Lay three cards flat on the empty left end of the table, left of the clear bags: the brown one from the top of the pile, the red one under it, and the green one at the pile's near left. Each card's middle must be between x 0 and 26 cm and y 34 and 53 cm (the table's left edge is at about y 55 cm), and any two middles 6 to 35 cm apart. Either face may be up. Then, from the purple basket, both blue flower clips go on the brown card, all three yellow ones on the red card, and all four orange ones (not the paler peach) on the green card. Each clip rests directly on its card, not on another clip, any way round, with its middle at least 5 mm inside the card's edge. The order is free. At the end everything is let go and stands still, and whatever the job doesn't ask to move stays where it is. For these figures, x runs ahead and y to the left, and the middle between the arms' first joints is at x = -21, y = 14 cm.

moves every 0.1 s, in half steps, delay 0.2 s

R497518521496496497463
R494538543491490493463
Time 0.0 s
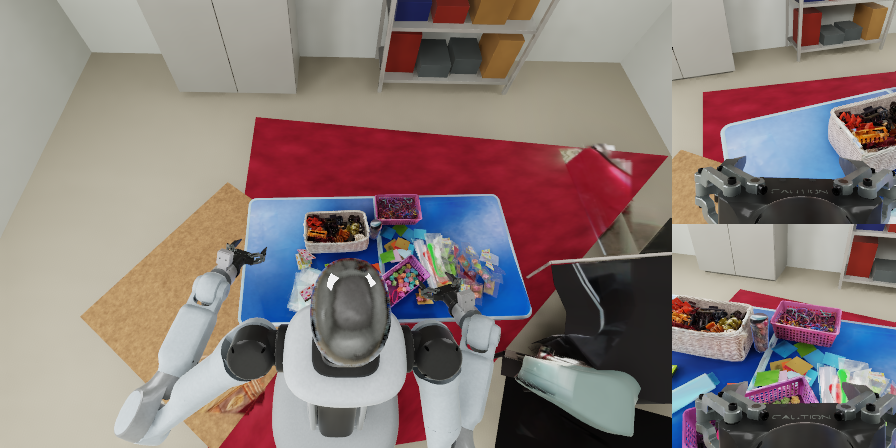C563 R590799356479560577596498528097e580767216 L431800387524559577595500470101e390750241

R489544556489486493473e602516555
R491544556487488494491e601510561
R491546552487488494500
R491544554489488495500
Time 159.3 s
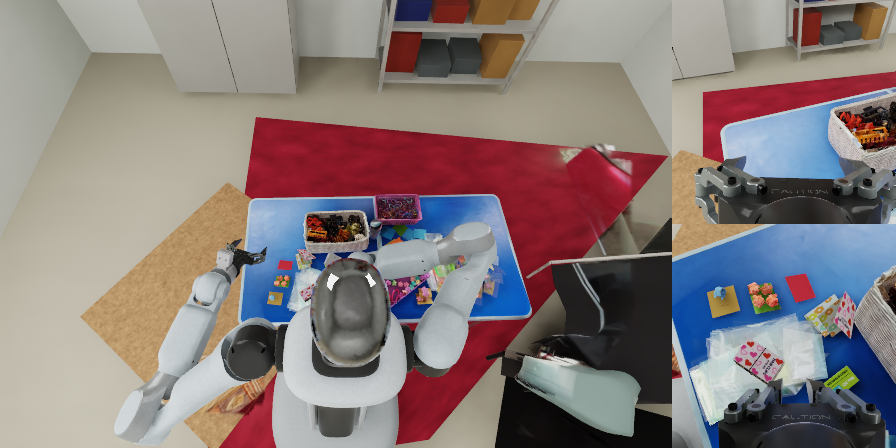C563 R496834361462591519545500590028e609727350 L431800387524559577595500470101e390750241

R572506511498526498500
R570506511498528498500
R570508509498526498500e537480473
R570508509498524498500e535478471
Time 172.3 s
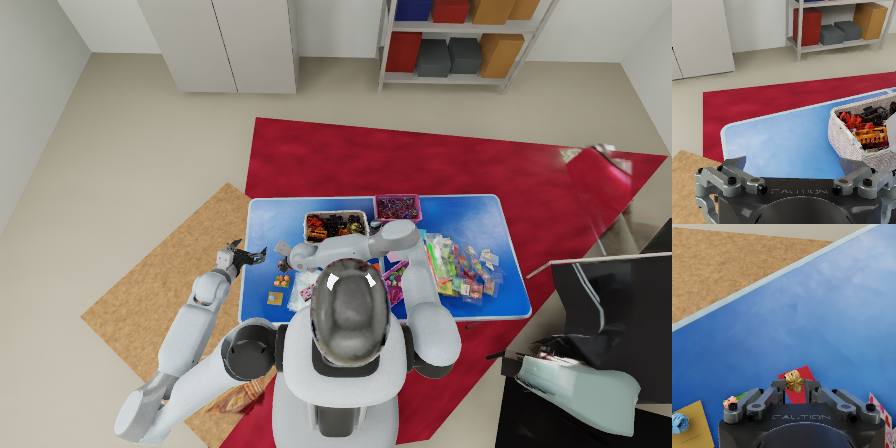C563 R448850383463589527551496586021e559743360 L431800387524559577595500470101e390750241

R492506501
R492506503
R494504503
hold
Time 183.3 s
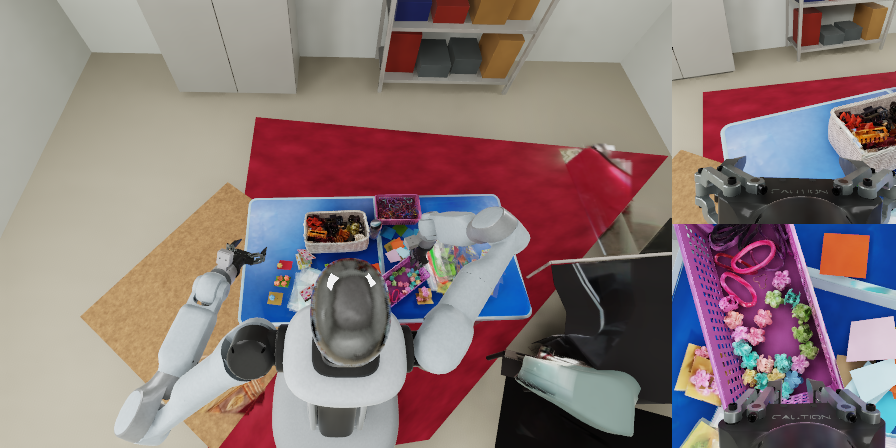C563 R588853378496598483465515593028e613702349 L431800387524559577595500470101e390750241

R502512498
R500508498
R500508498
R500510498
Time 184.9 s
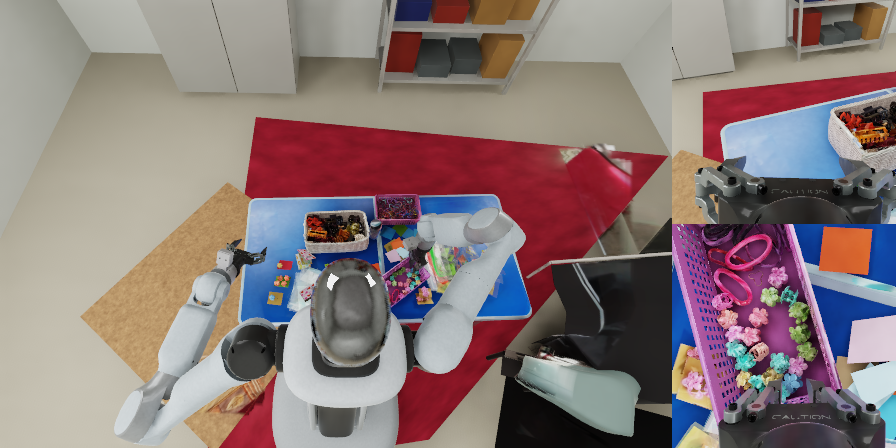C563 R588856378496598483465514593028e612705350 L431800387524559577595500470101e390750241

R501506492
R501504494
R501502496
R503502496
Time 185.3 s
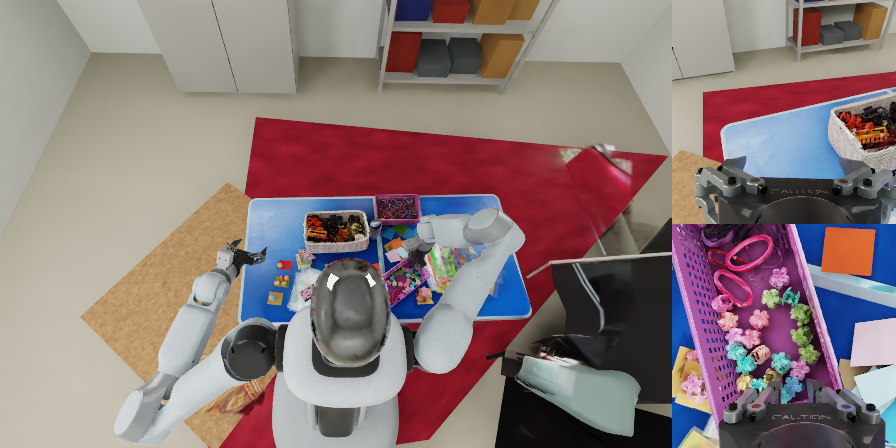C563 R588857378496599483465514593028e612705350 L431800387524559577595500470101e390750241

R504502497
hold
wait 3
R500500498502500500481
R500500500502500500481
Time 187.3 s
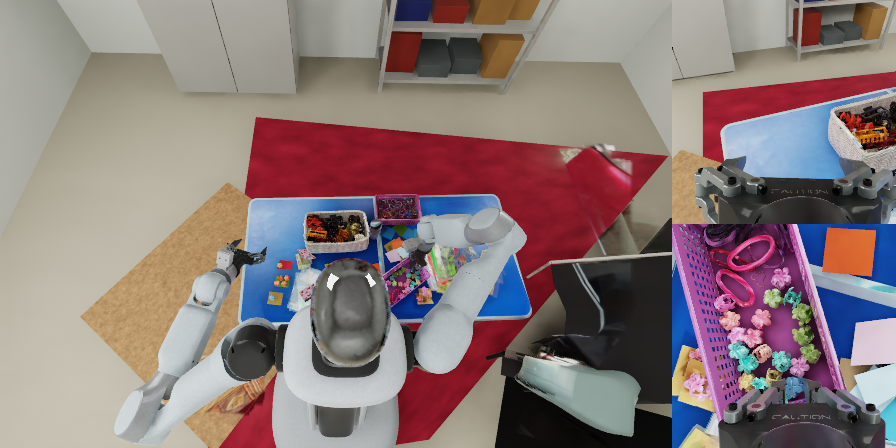C563 R588854377496599484465514593021e612703349 L431800387524559577595500470101e390750241

R499464496
R491434495
R481408494e535446459
R455430492503510504490e530466466
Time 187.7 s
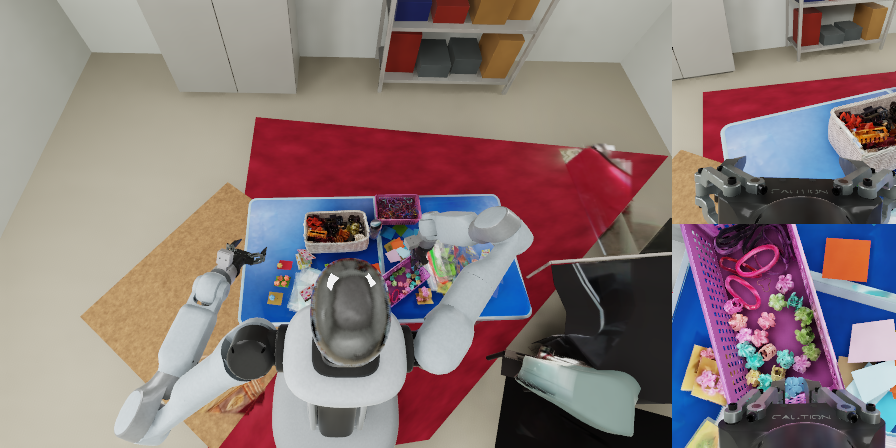C563 R588844377497598483465515593021e615697346 L431800387524559577595500470101e390750241

R430464487501518506490
R425488480499516504490
R425494486501514504490
R425498482499514504490e503520504
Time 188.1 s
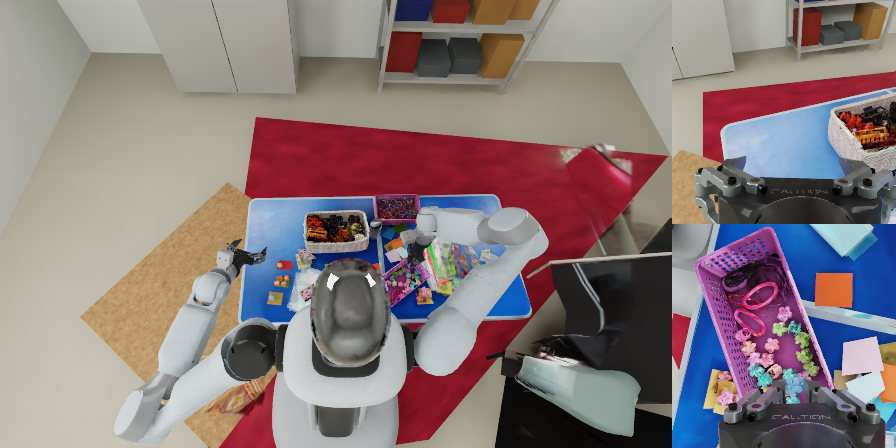C563 R576836375493599485477513596021e618693343 L431800387524559577595500470101e390750241

R427502479498516502490e503526504
R425502480499516504490
R425502480499516504490
R427502479499516504490
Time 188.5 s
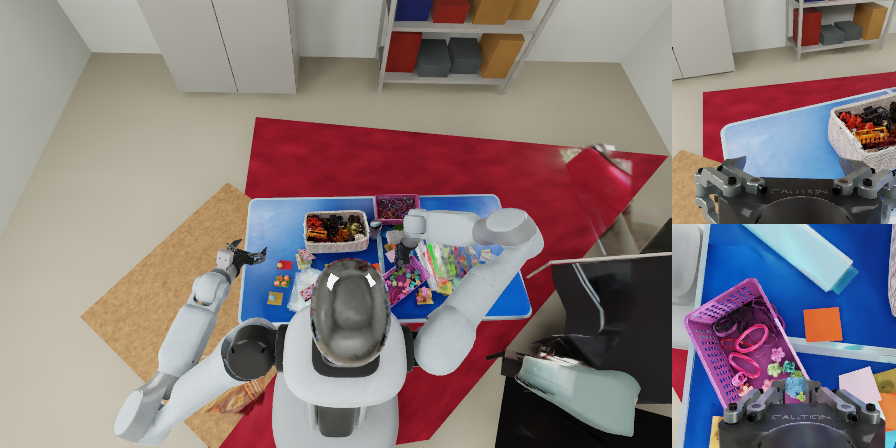C563 R561836372489598485489514598021e617696344 L431800387524559577595500470101e390750241

R427502479499514504490
R427504479498514502490
R425504480498514502490
R427504479499514504490
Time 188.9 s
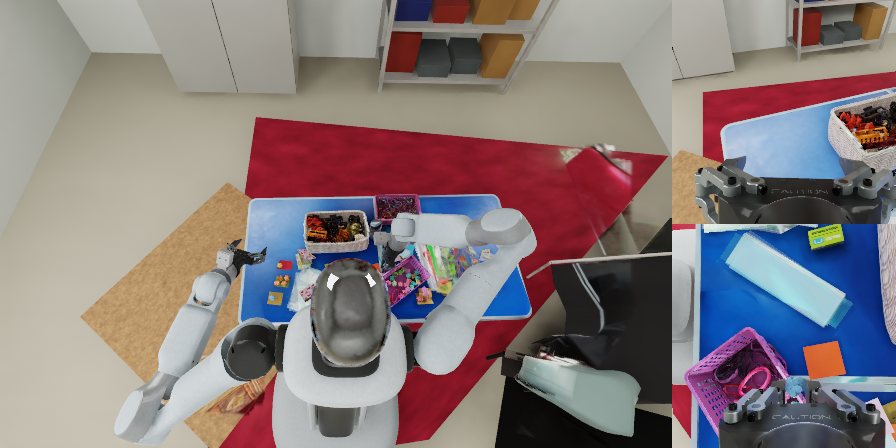C563 R549836370486598486500514599021e615700346 L431800387524559577595500470101e390750241

R429504479499516504490e471508524
R427506479499516504490e463504527
R433506481500512502490
R433506481498514502490
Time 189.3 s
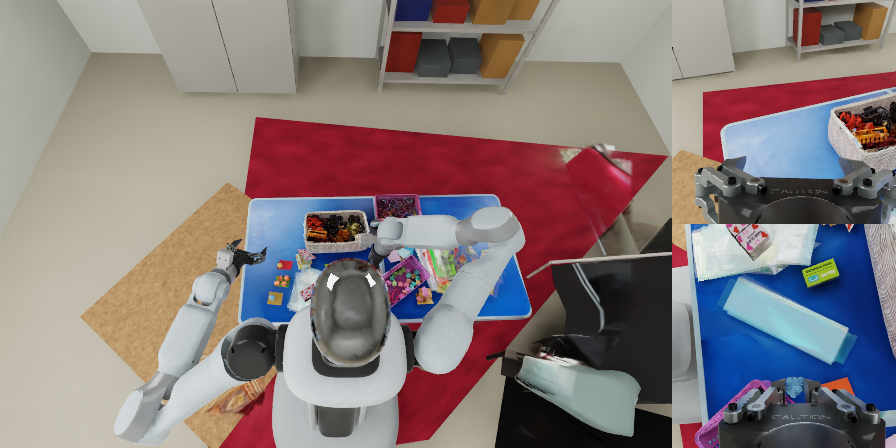C563 R534837367482598488512515598021e610704350 L431800387524559577595500470101e390750241

R428506477496514503490
R427508479498514502490e459514526
R427508479499514504490e453508526
R433508481500512502490
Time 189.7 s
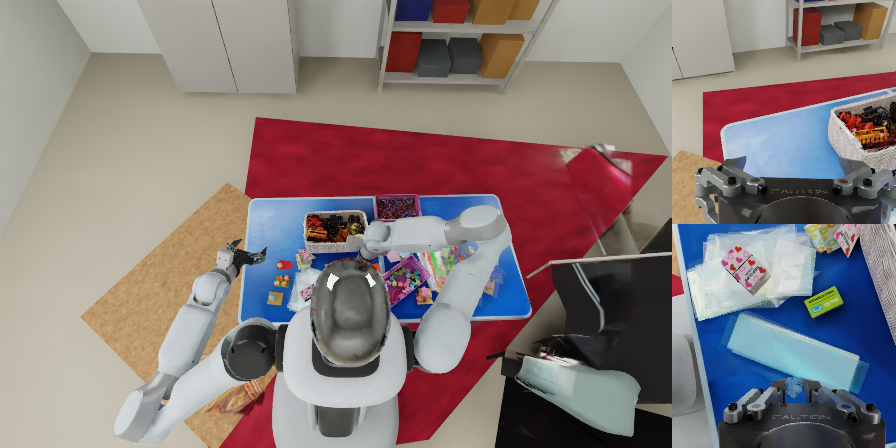C563 R520839364479597489524516596021e604708354 L431800387524559577595500470101e390750241

R433510481500514502490
R428508475499514504490
R428508477499514504490e449510523
R429508479498514502490e437500527
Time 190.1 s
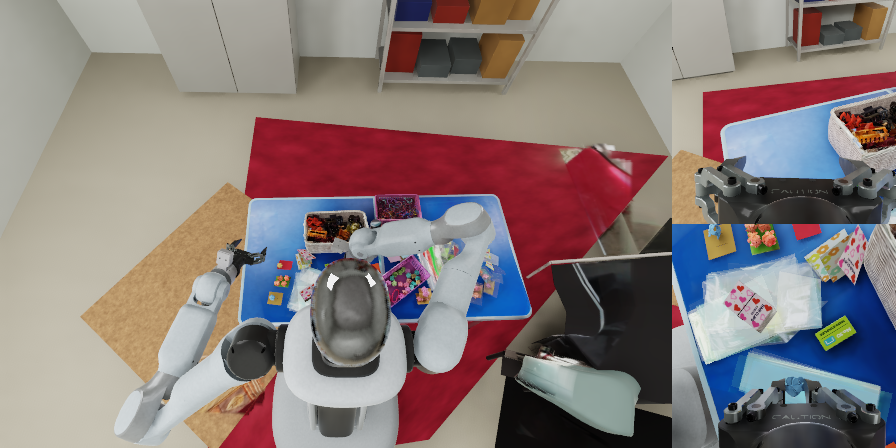C563 R504840360475597492536517592021e594712359 L431800387524559577595500470101e390750241

R436508486500512500490
R434508489500512502490
R429508483499512504490
R427508483499512504490e437510514
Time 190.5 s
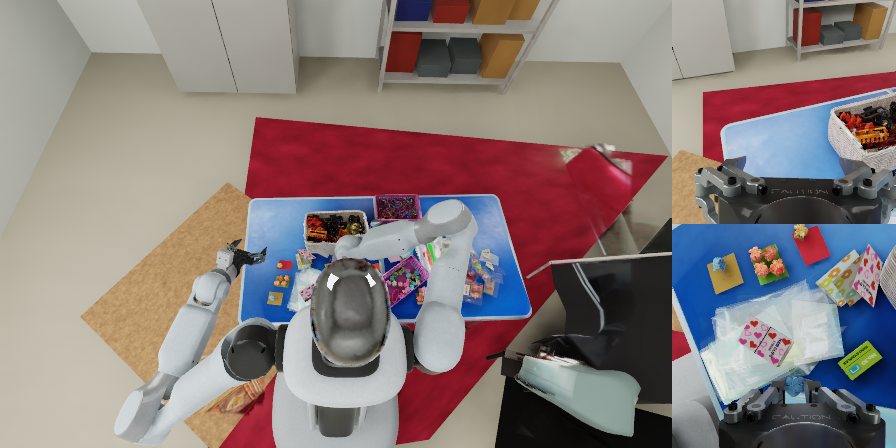C563 R490842358474596494545517588021e584715363 L431800387524559577595500470101e390750241

R429508483498514502490e435510515
R434508487500514500490
R431510485500514502490
R429508481499516504490
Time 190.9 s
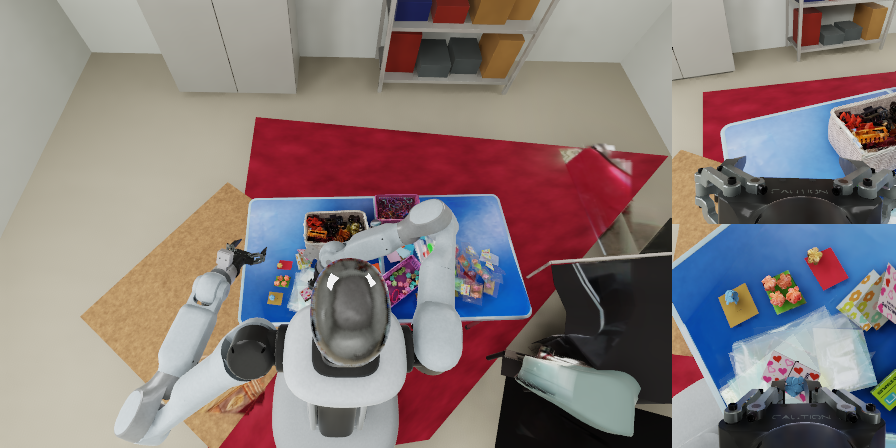C563 R478843355472596496553519583021e574719365 L431800387524559577595500470101e390750241

R429506481499518504490
R429506483499520504490e472568490
R427506481499522504490e476580483
R455506484497514504490
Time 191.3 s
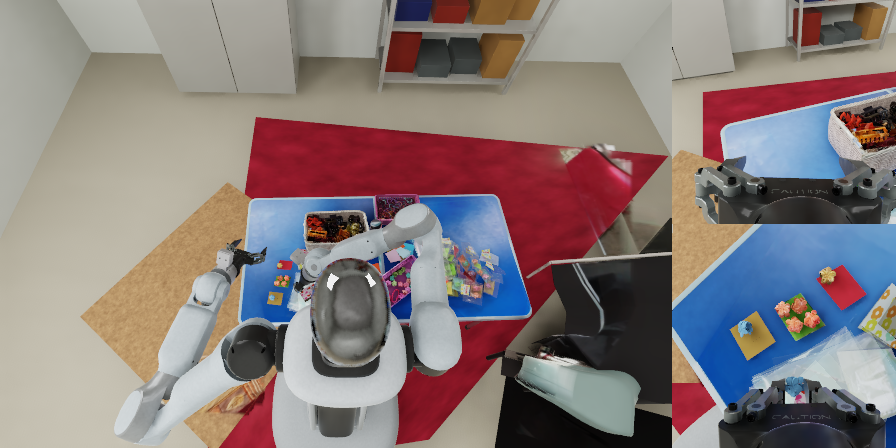C563 R462845352470595501565520574021e566728364 L431800387524559577595500470101e390750241

R459502483499508504490
R459504493500510502490
R453504484498510502490e481558480
R473502494498506500490e499556480
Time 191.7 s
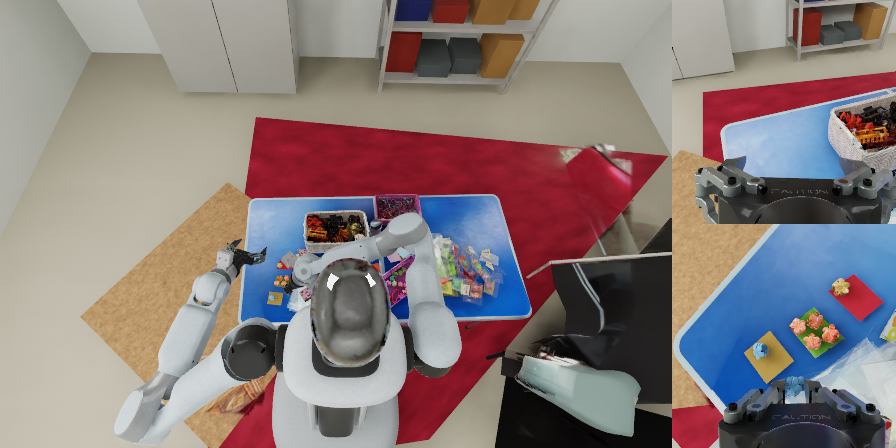C563 R455846350468595503569521569021e563737362 L431800387524559577595500470101e390750241

R481510490498504502490
R484514500
R485516494
R487512496498502500490e496532484
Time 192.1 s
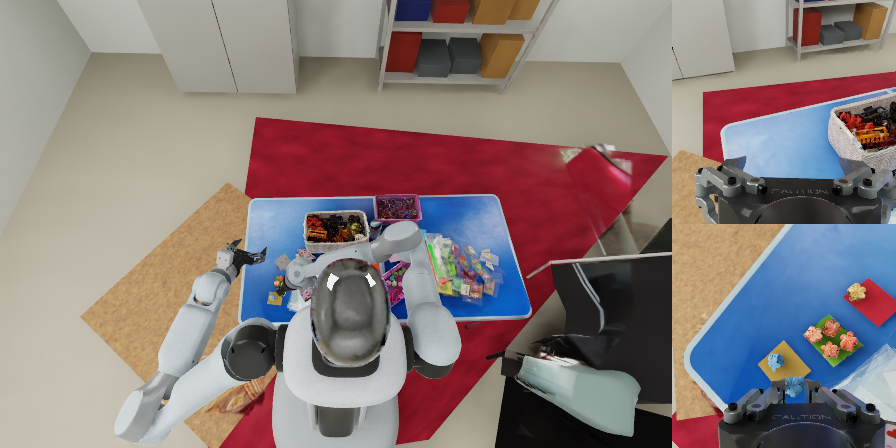C563 R450847349467594504572522566021e560745359 L431800387524559577595500470101e390750241

R490510497e502536484
R490508497
R492508501
R490508499
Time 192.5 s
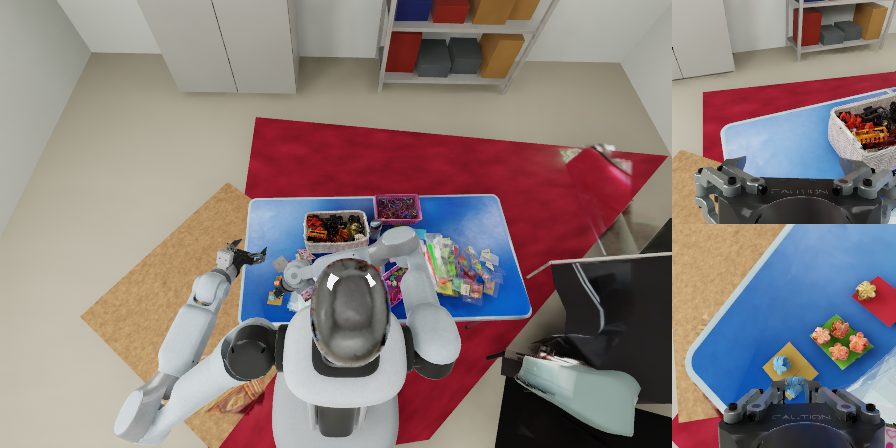C563 R448850349468595503572522565021e559750357 L431800387524559577595500470101e390750241

R489508495500502500490
R493504495
R495500495
R496498499
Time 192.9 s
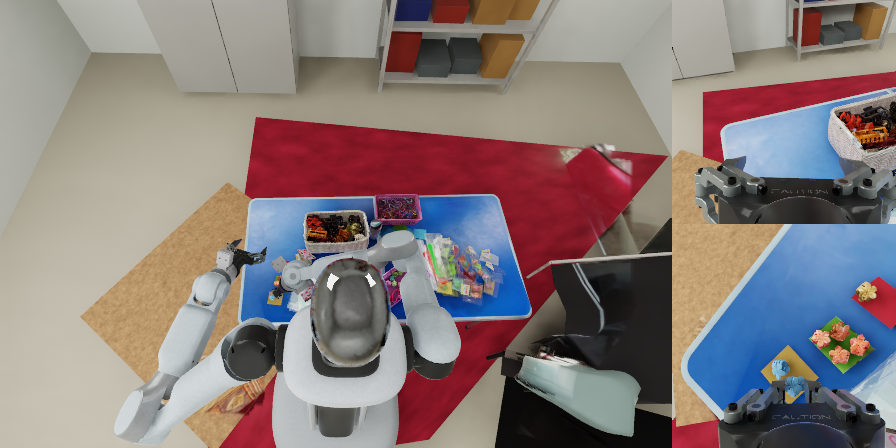C563 R447851349468595504573522565021e559753355 L431800387524559577595500470101e390750241

hold
hold
hold
hold
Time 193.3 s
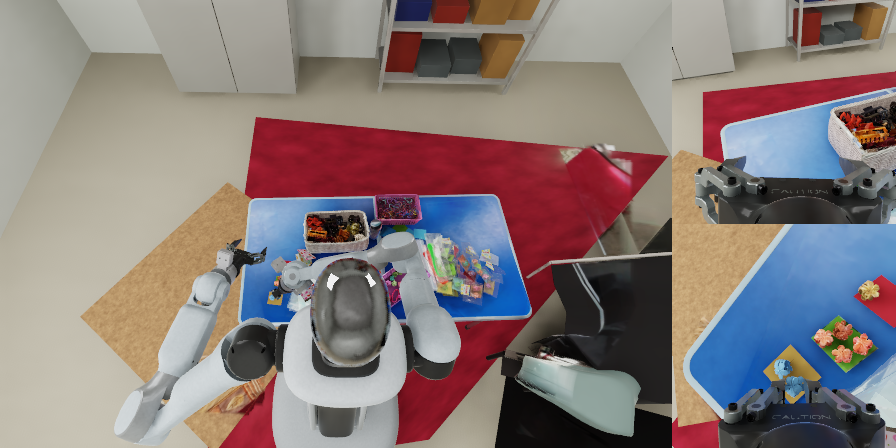C563 R447851349468595504573522565021e559753355 L431800387524559577595500470101e390750241

R500504500
R500508500
R500512500
R500510500
R500508500
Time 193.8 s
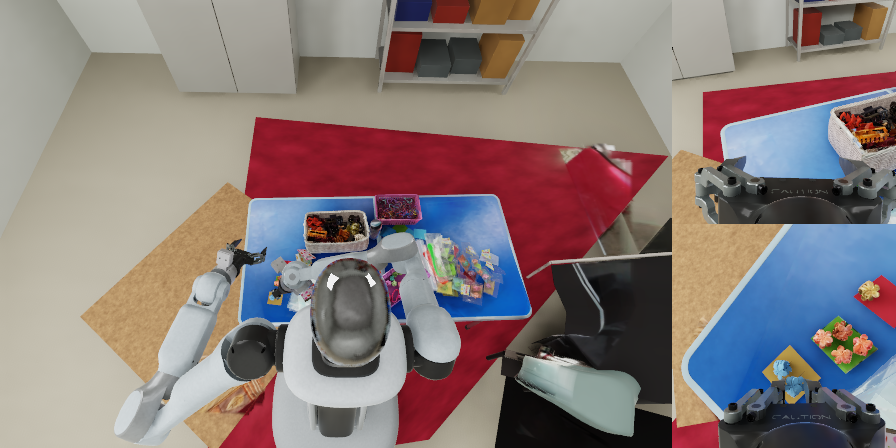C563 R447853349468595504573522565021e558754354 L431800387524559577595500470101e390750241

R500508500
R500512498
R500510498
R500508498
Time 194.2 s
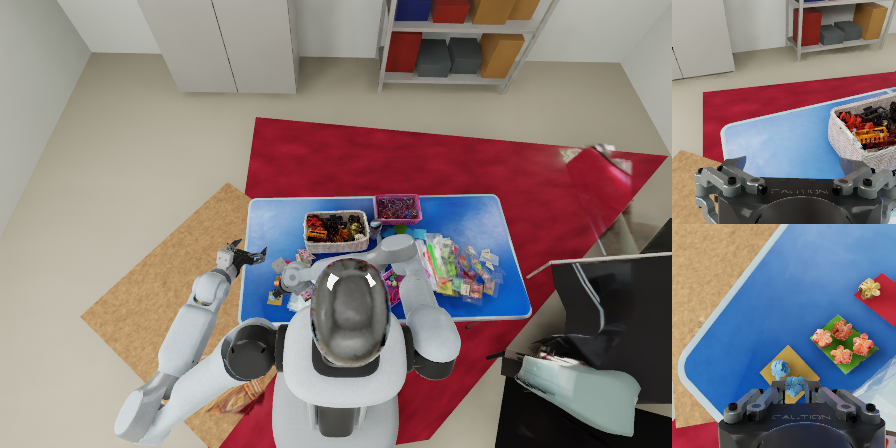C563 R447854349468595504573522565021e558756354 L431800387524559577595500470101e390750241

R500508500
R500508500
R500510498
R500510498
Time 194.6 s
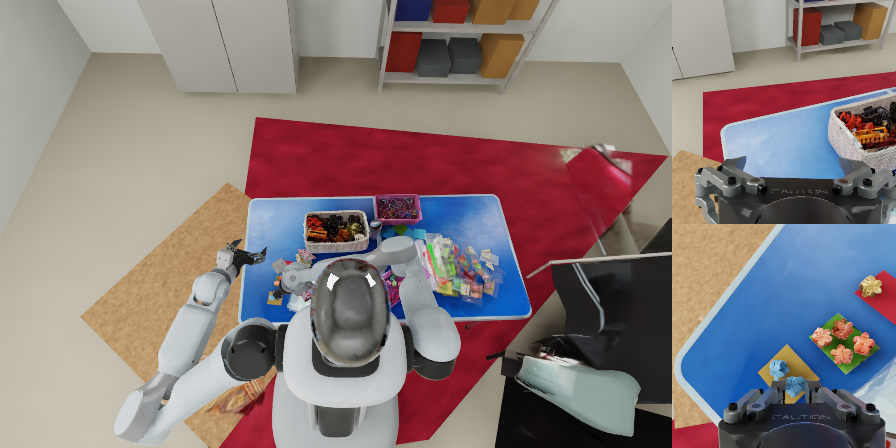C563 R447856349468595504573522565021e558757353 L431800387524559577595500470101e390750241

R500508498
R500508500
R500510498
R500510498
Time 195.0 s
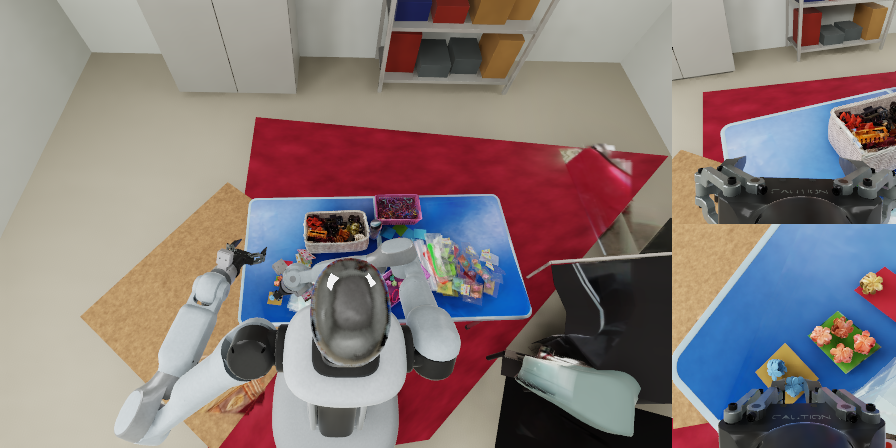C563 R447858349468595504573522565021e558759352 L431800387524559577595500470101e390750241

R500500500
R500500500
hold
hold
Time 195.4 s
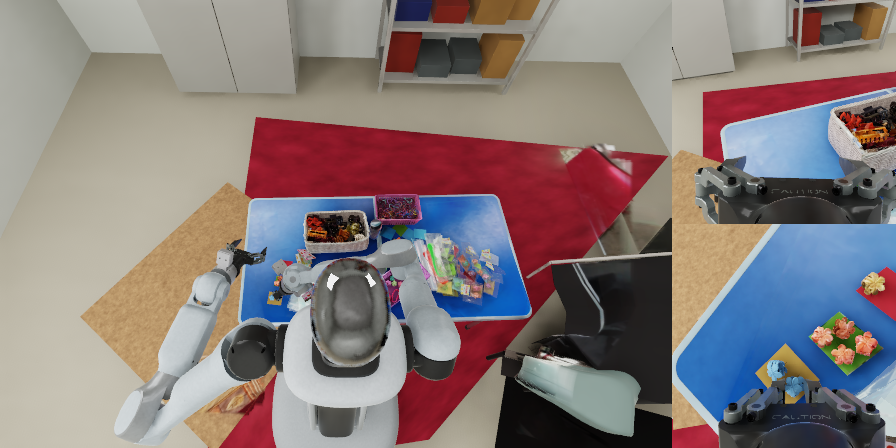C563 R446858349468595504573522565021e558759351 L431800387524559577595500470101e390750241

hold
hold
R500502500500500500514
R500500500500500500507
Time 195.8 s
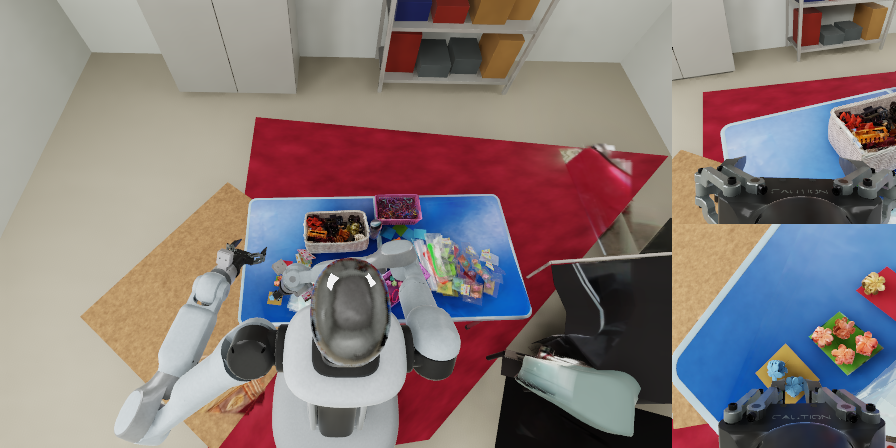C563 R446858349468594504573522565021e558760351 L431800387524559577595500470101e390750241

hold
hold
hold
hold
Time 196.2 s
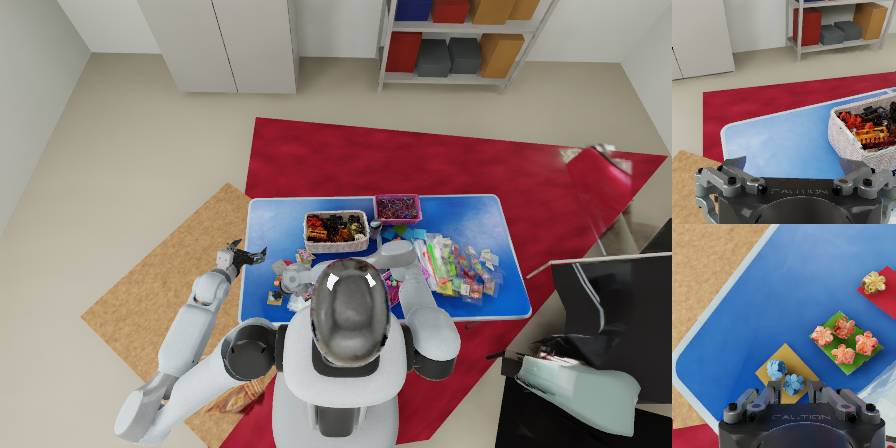C563 R446858349468595504573522565028e560759351 L431800387524559577595500470101e390750241

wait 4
R518460500
R536420499
R549416508504492501500
R555434507504486501500
R562452508504486499500
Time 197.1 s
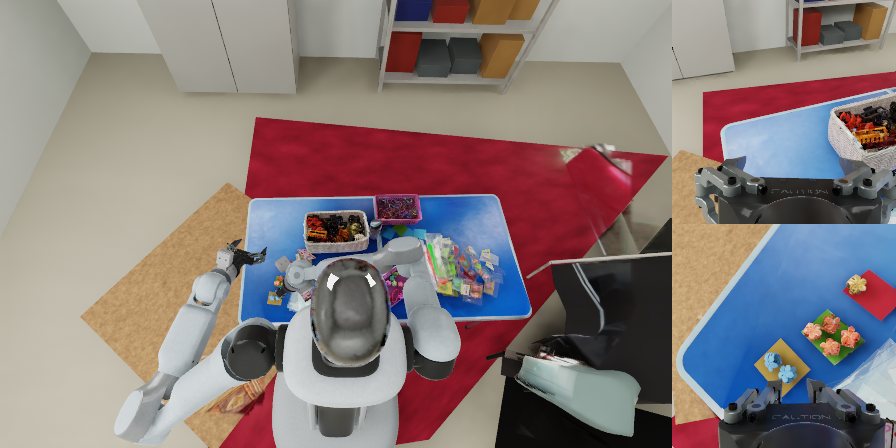C563 R453847350468595504572522566028e566755353 L431800387524559577595500470101e390750241

R556456511504486499500
R558464510504486499500e549430522
R560468514504488499500e547422522
R567476515506488497500
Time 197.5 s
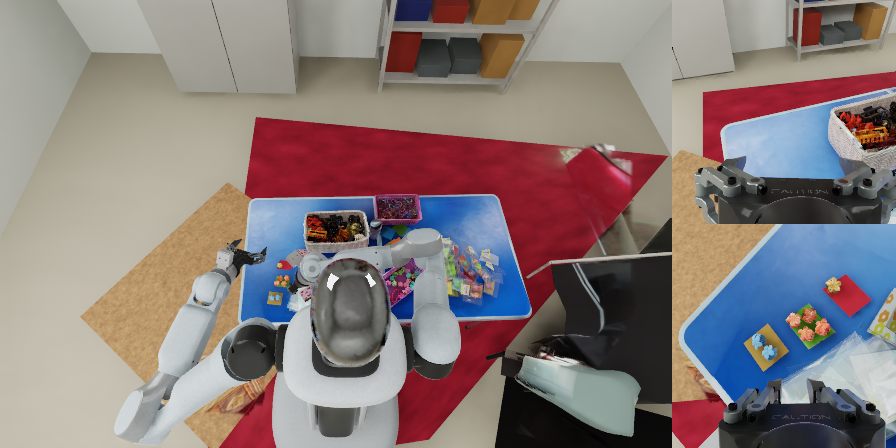C563 R465838351468595503565520574028e579746356 L431800387524559577595500470101e390750241

R568480511504486497500
R570488507502486500500e551436501
R570490511504488499500e549430502
R573496515506488497500
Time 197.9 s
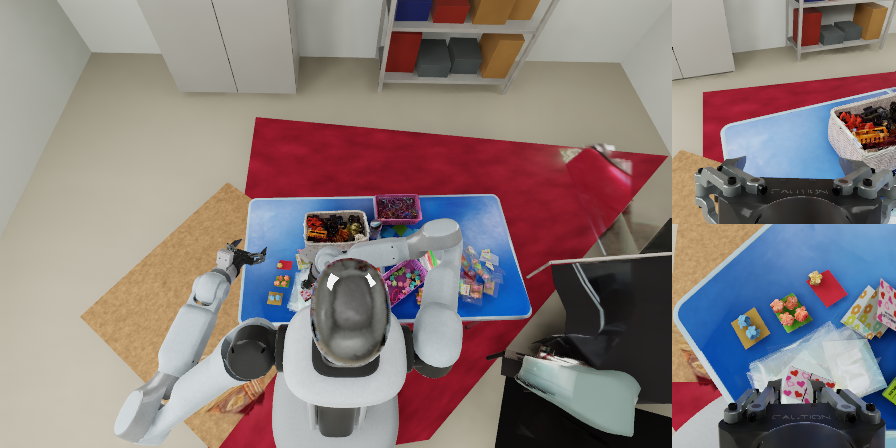C563 R478834353468595502557518580028e589734358 L431800387524559577595500470101e390750241

R570500511504488497500
R572504509502490498500e543448488
R572504509502490498500e537440491
R575504514506488497500
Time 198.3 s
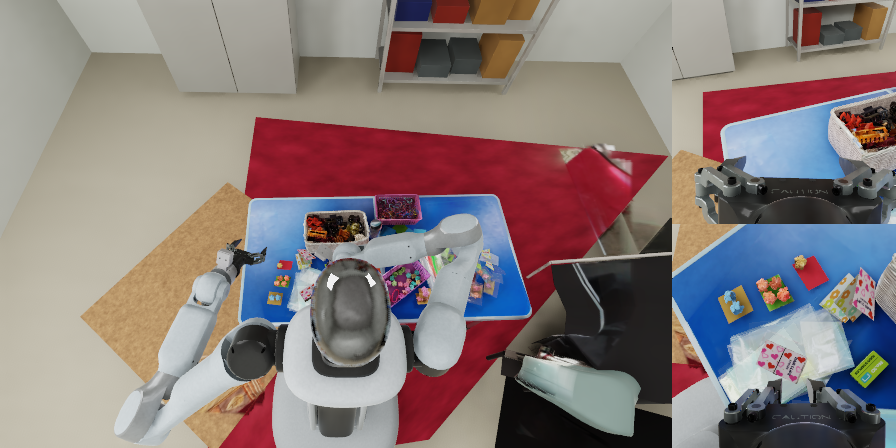C563 R492833356468595502550516585028e599724356 L431800387524559577595500470101e390750241

R572506513504488497500
R572506509502490498500e532452484
R572506511504490497500e526444484
R574504512504488497500
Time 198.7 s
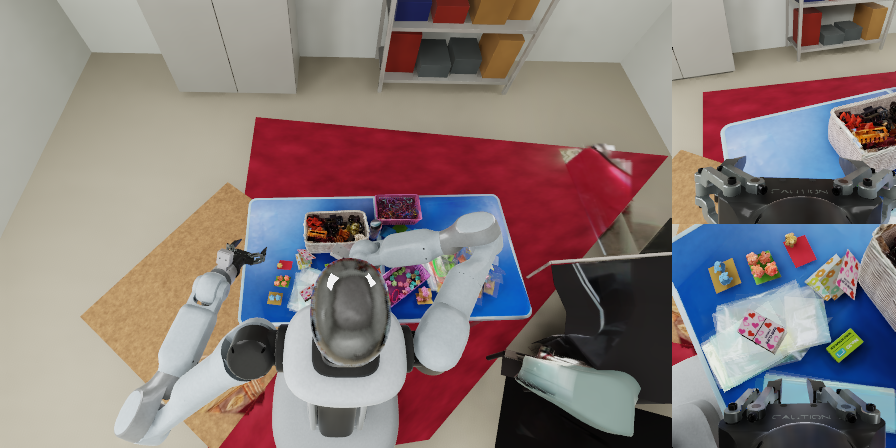C563 R508834359469595502542512590028e608713352 L431800387524559577595500470101e390750241

R572506511502488498500
R572504513504490497500
R572504513504490499500e516448484
R570504511502490500500e510444487
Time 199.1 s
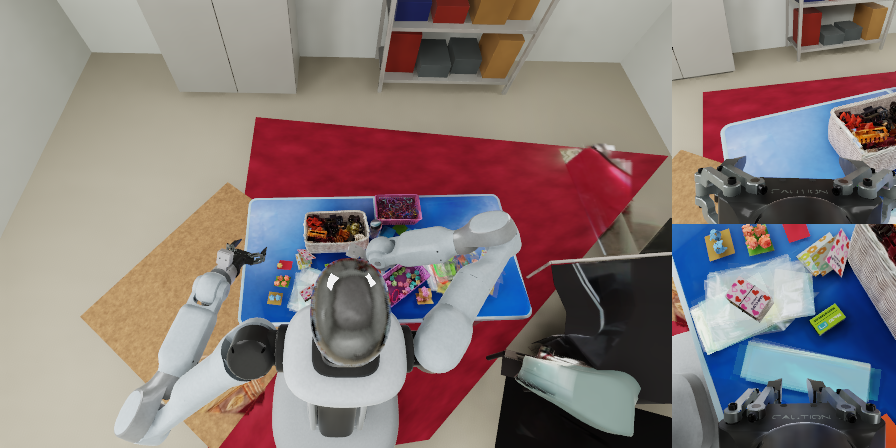C563 R521835360470595501534509593028e613706348 L431800387524559577595500470101e390750241

R575504514503490496500
R575504516504490497500
R575504514504490497500
R575504516504490497500e517470478
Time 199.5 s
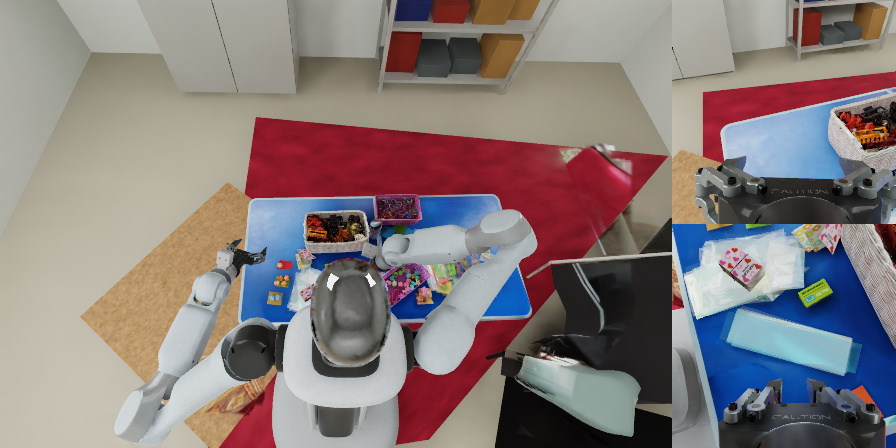C563 R537836362471596500525507597028e618697343 L431800387524559577595500470101e390750241

R573502515504490499500e517472478
R575502516504490497500
R575502514504490497500
R573502517504490497500
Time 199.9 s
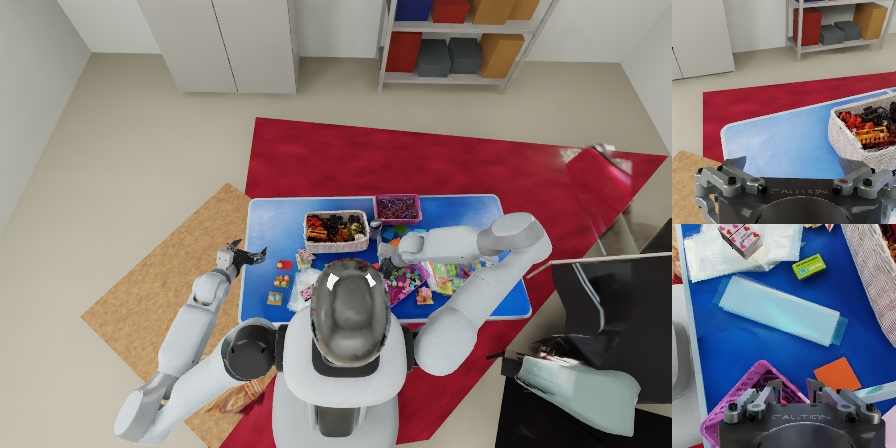C563 R549836364471596500517505598028e622693339 L431800387524559577595500470101e390750241

R577502514504490497500
R575500516504490497500e533502461
R575500514504490497500e535506459
R571500517504492499500
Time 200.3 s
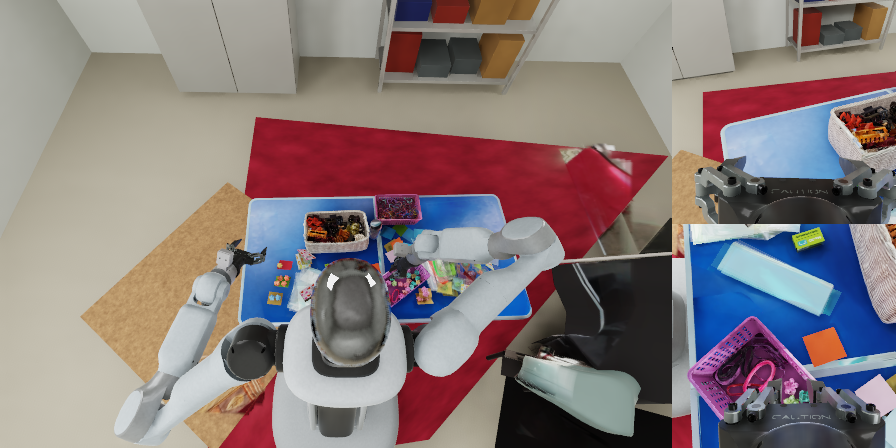C563 R565836367472596500507502600028e627691332 L431800387524559577595500470101e390750241

R573500515504490499500
R575500514504490497500
R575500514504490497500
R575504514504488497500e521510473
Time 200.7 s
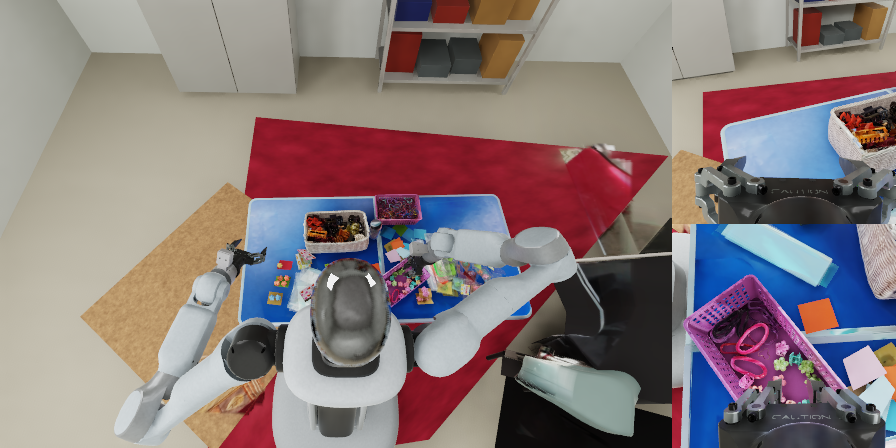C563 R577836369473596500500500600028e631691327 L431800387524559577595500470101e390750241

R577510514504488497500e519516475
R542508511
R523526505
R514540500
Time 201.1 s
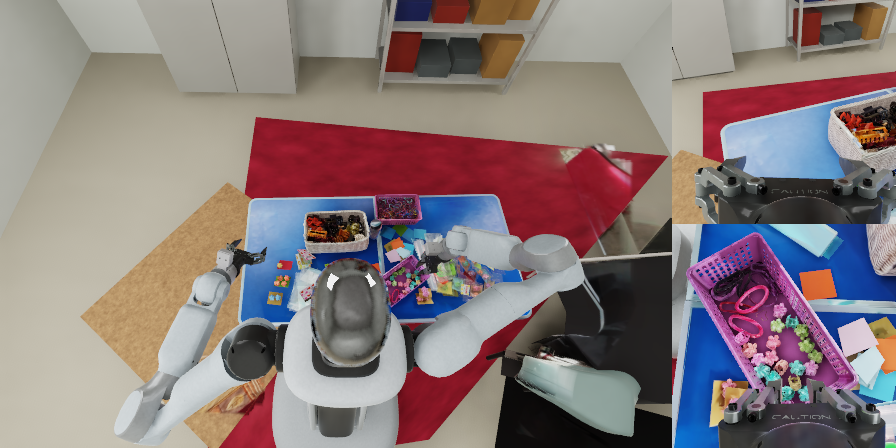C563 R590838372473596501492497600028e633693324 L431800387524559577595500470101e390750241

R516542500500498498500
R506532503
R498526500
R496522501
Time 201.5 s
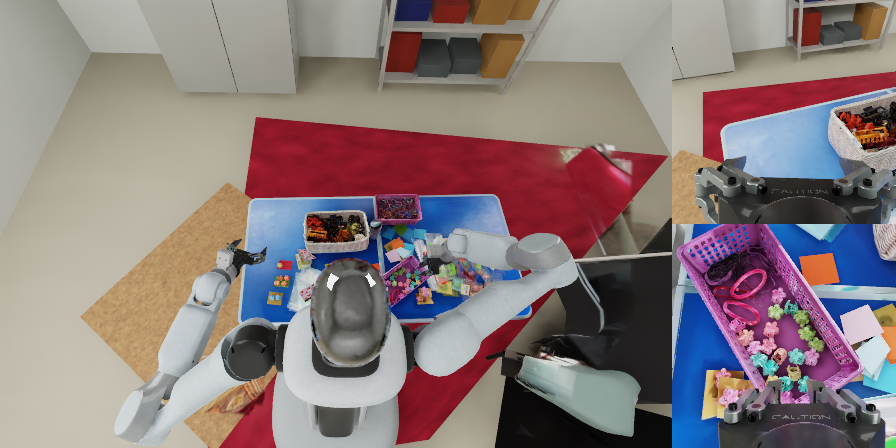C563 R592845372474597501492497600028e632696326 L431800387524559577595500470101e390750241

R496518501e501518504
R498514500e502516502
R500512500
R502512500
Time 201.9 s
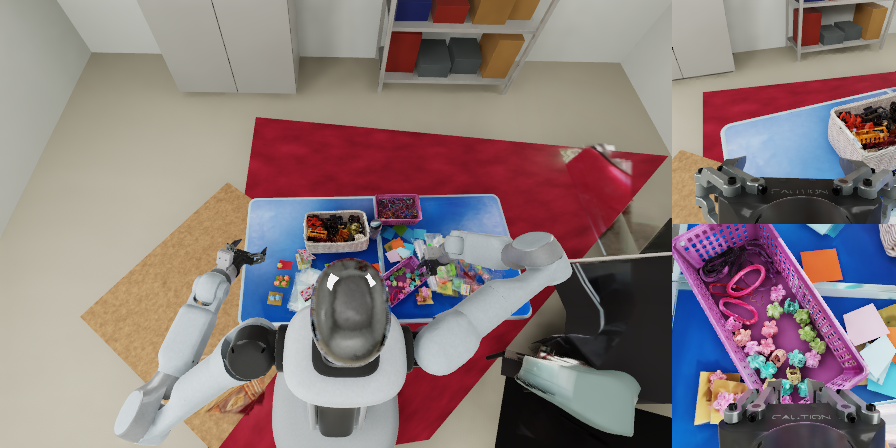C563 R590848372474597501491497600028e632699328 L431800387524559577595500470101e390750241

R500512500
R498512500
R498508500
hold
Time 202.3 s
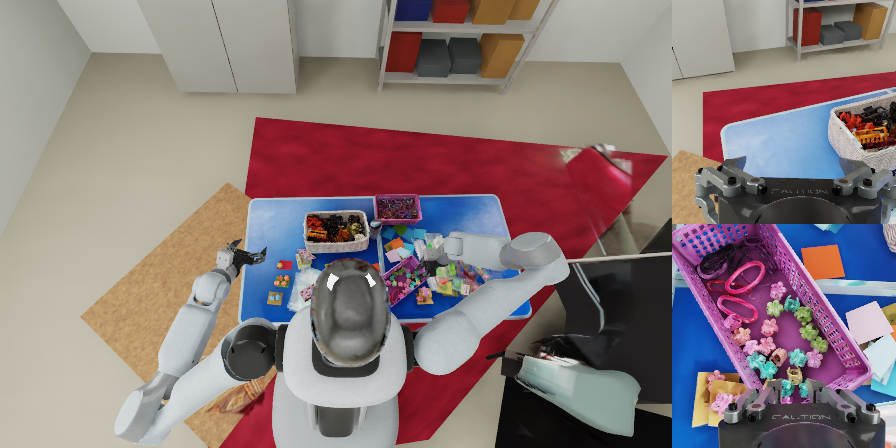C563 R590850371474597501491497600028e631700329 L431800387524559577595500470101e390750241

hold
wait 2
R498506500
R498510500
R498510500
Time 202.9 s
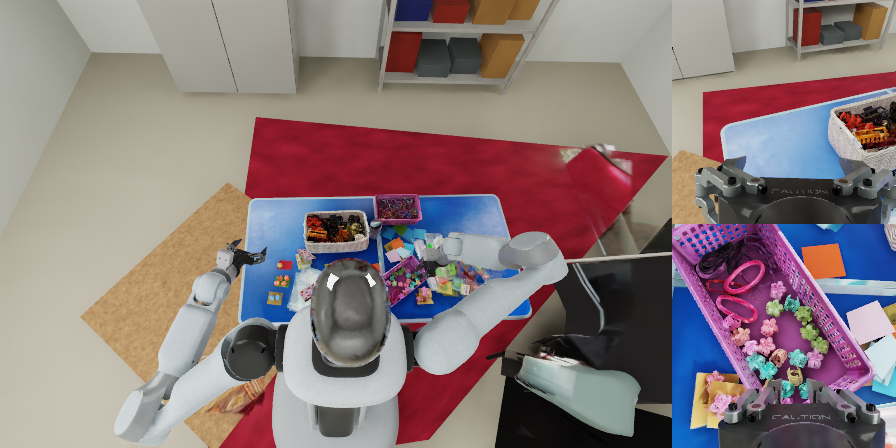C563 R590851372474597501491497600028e631701330 L431800387524559577595500470101e390750241

R498506500
R498508500
R498510500
R498510500
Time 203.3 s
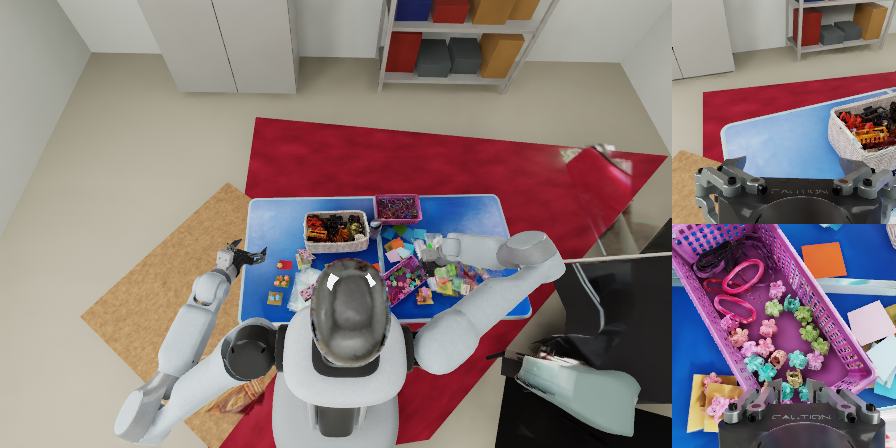C563 R590853372474597501491497600028e630702331 L431800387524559577595500470101e390750241

R498506500
R498508500
R498510500
R498510498
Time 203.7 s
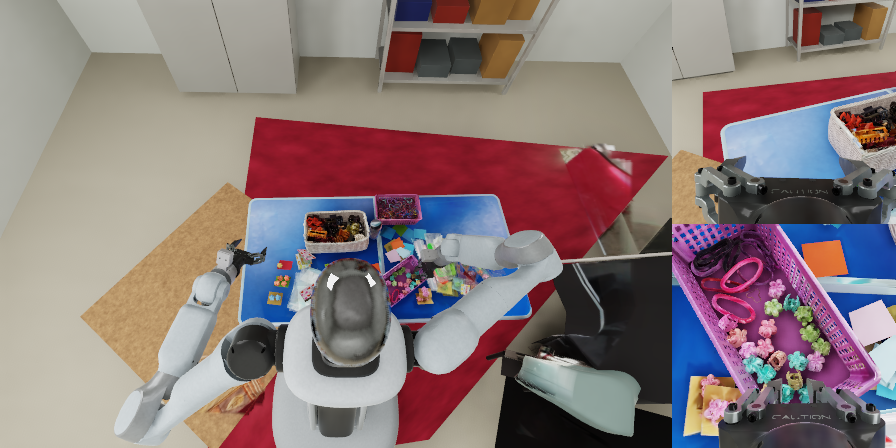C563 R589855372474597501491497600028e630703332 L431800387524559577595500470101e390750241

R498508500
R498510500
R498510500
R498508498
